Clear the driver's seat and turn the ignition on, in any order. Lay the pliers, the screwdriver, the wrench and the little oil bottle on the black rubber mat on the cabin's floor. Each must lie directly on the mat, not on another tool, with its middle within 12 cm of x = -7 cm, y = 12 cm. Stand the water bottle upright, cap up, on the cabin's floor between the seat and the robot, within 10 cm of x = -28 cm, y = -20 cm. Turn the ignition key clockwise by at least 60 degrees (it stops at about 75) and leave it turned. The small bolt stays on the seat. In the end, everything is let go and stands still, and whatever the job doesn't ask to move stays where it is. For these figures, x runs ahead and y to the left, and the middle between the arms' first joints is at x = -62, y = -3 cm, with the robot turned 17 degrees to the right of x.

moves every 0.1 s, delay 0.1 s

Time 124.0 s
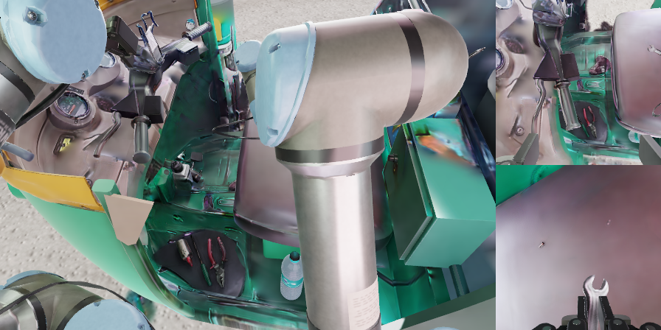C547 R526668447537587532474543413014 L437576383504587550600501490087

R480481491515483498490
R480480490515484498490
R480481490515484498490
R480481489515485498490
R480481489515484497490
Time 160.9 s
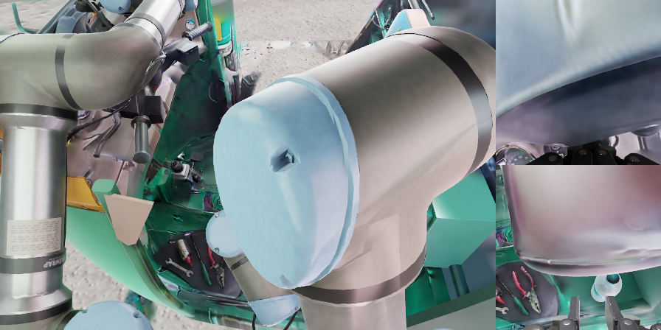C547 R502685366520583552594500465026 L369634478424563483514542590000

L502502500498503498500
L502502500498502498500
L502502500497502498500
L503502500497502498500
L502503500498502499500
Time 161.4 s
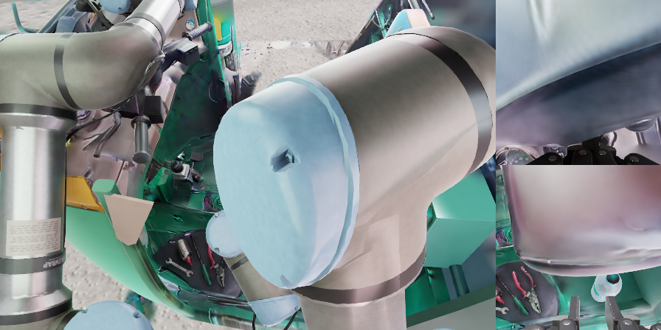C547 R502685366520583552594500465026 L370634478425564483518544588000

L502504500498502499500
L500500500500500500500
hold
hold
hold
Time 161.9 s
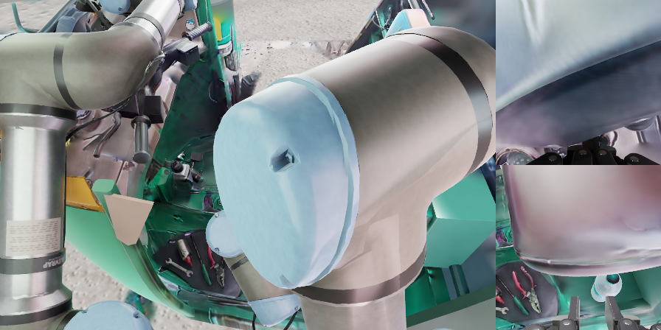C547 R502685366520583552594500465026 L370634478425564483520545587000

hold
L501499499503497502500
L501497497507493504500
L504493497508493505500
L507491497506495504500
L513487499505497502500
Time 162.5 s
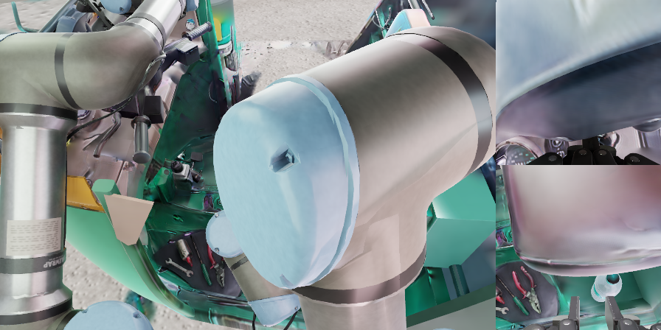C547 R502685366520583552594500465026 L370633477424562483512540591000

L516486500506497501500
L519485503507498499500
L518485503506498498500
L518486504506498498520
L517485504506497498520
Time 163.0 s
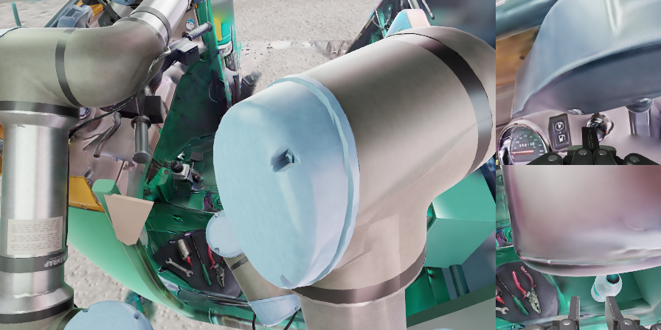C547 R502685366520583552594500465026 L377628478424564485508532595000

L517484504506498499540
L517483505506498499532
L517484505506498500525
L517484506507498500515
L511489504504499500500
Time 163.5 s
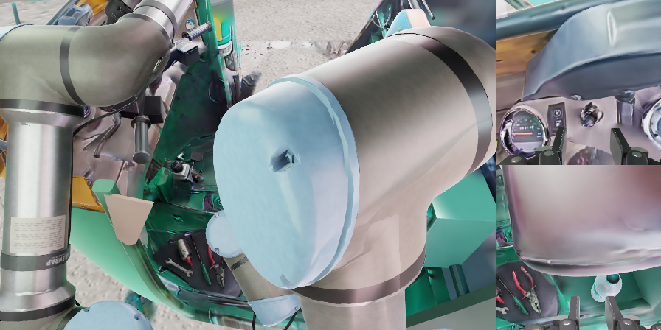C547 R502685366520583552594500465026 L384622480426566488504523597044

L505493502
L501497500
hold
hold
hold
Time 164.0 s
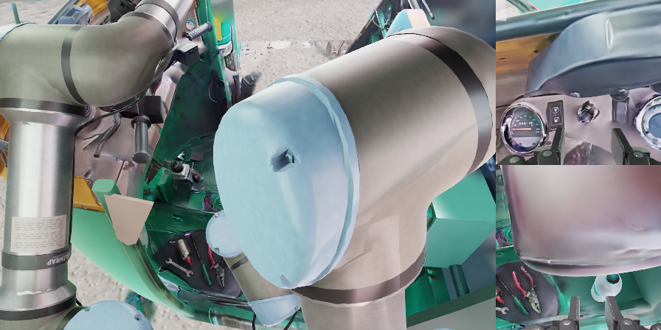C547 R502685366520583552594500465026 L386620480426566489504521598045

hold
hold
hold
hold
hold
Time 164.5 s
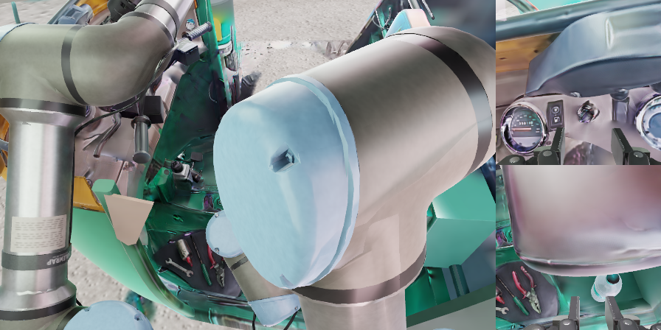C547 R502685366520583552594500465026 L386620480426566489504521598045

hold
hold
hold
hold
hold
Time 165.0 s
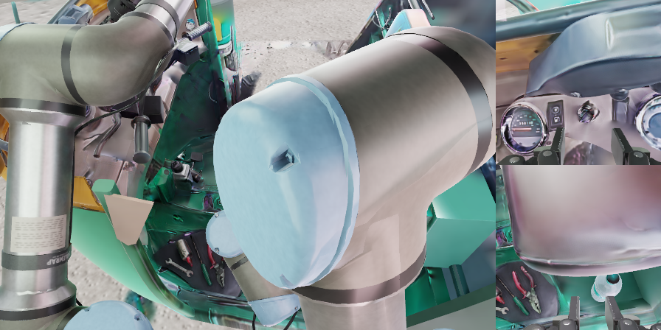C547 R502685366520583552594500465026 L386620480426566489504520598045

done
